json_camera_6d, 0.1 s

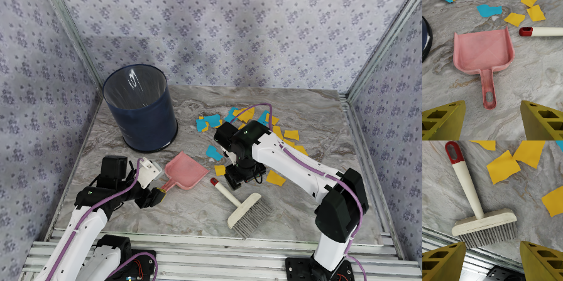R 106 129 806, 7 56 83, 88 -42 22, 56. L -177 147 818, 50 4 86, 68 59 -42, 56. Camera 884, -1 -55 -84
{"right": {"position": [0.106, 0.129, 0.806], "rotation": [-0.472, -0.711, 0.520, 0.879, -0.425, 0.217], "gripper": 0.056}, "left": {"position": [-0.177, 0.147, 0.818], "rotation": [0.531, -0.803, -0.270, 0.684, 0.594, -0.423], "gripper": 0.056}}

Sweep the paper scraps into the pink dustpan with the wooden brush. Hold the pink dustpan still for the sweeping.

{"right": {"position": [0.094, 0.152, 0.825], "rotation": [-0.602, -0.601, 0.526, 0.793, -0.528, 0.304], "gripper": 0.056}, "left": {"position": [-0.175, 0.141, 0.834], "rotation": [0.413, -0.820, -0.396, 0.746, 0.554, -0.371], "gripper": 0.056}}
